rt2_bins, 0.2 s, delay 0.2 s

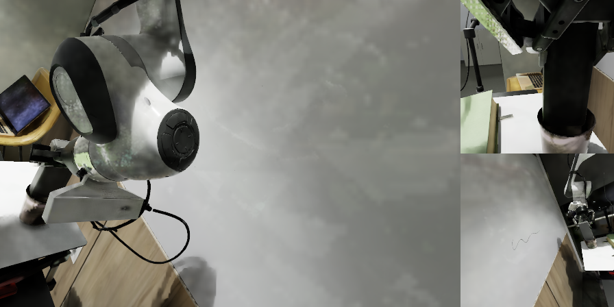R 340 -21 203, 4 75 -67, 100 -8 -4, 49. Camera 146 -447 510, 84 49 -25, 54 -65 53

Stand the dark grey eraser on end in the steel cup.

0 124 136 122 129 127 128 230
